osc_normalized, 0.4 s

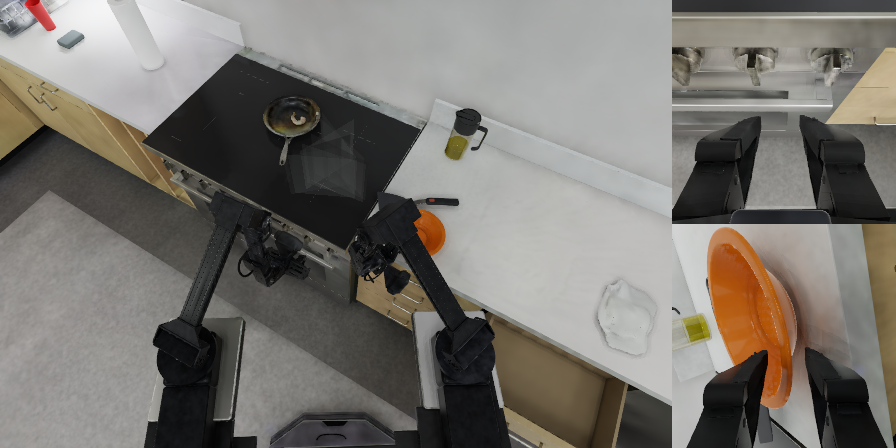R 361 -221 212, 53 -64 -56, -35 44 -83, 29. L 356 101 148, 62 -37 -69, -51 -86 0, 31. Camera -134 -35 1269, 47 1 -88, 0 -100 -2

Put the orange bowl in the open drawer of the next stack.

[-0.003, 0.007, 0.005, 0.000, 0.000, 0.000, 0.24, 0.000, 0.000, 0.000, 0.000, 0.000, 0.000, 0.20]
